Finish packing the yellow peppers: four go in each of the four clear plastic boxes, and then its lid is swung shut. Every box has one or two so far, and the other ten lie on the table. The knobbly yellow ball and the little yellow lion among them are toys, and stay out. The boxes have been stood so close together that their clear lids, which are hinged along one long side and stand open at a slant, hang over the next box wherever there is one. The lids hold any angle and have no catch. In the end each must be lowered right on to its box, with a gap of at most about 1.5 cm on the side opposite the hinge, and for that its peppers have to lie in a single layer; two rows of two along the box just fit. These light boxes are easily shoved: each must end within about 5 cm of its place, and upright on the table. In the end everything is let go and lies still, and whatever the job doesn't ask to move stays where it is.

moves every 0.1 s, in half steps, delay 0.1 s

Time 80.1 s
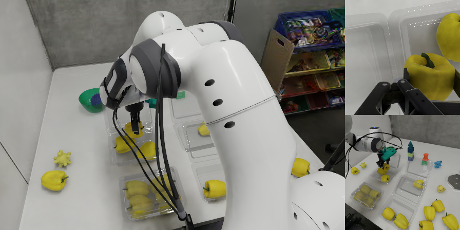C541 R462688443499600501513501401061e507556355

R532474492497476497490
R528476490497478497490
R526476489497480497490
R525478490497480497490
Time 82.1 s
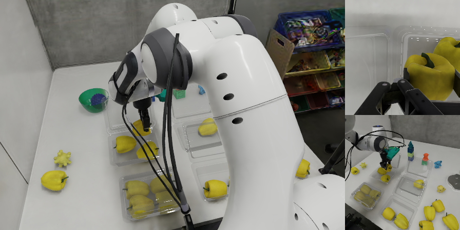C541 R469685443500600499529499404061e512553356

R497504506
R497504506
R497504506
R497504506
R497504506
R502520507
R506538508
R507560510
R506578514503498503490
R502574515
R498566514
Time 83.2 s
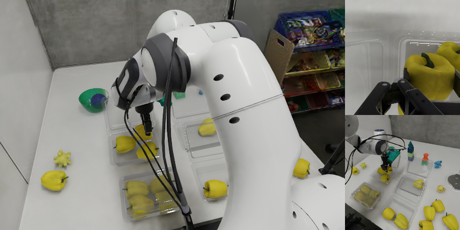C541 R471694442501600498529498404061e511557358

R492550514
R489538515
R489524512
R492514512
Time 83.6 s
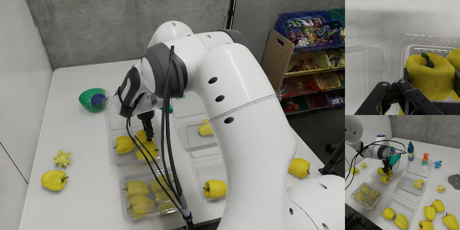C541 R471701443501600498530498405061e511561360

R492506512503500503514
R493504510503500503512
R493504510503500503512
R495504509501500501506
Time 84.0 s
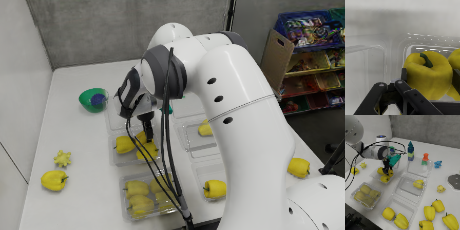C541 R471701443500600499530499404073e511562361

R496504507
R497504506
R497504503
hold
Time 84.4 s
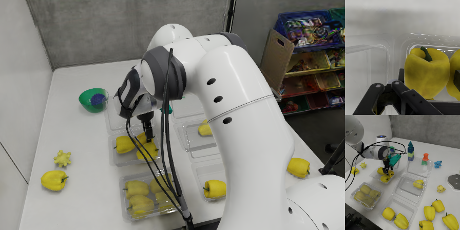C541 R471701444500600499530499404072e510563361

hold
hold
hold
R500474500
R499448499
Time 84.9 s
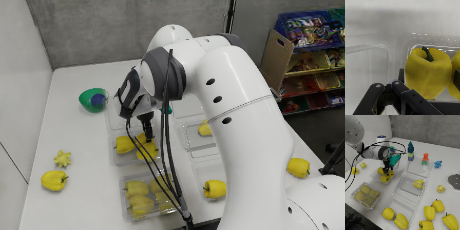C541 R470701445500600500530500405072e510563361

R477440481500502500500
R456436462500506500500
R441440440496508499500
R432454424496512496509
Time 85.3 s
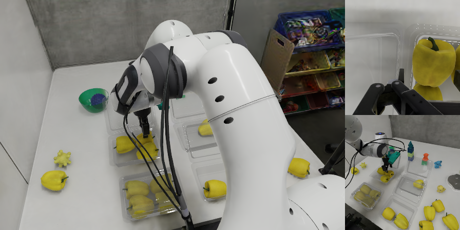C541 R464695445498600502530503405072e509560359

R430462417494514495509
R433470416494514495507
R459476432494512495500
R463476436494514495506
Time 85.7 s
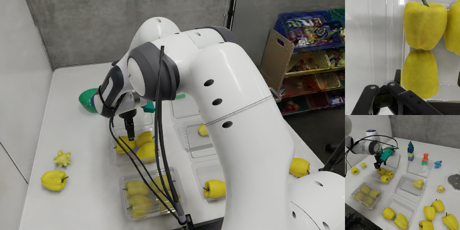C541 R450692436497600501527502404081e504558355

R462476438495514493506
R451476433497516494500
R462476441497512494500
R459478438497512494500
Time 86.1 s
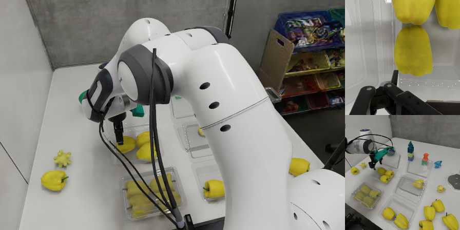C541 R441691429497600501523502403087e500557352

R458478439495514493500
R451478435495516493500
R465480446495514493500
R458480448498514493500
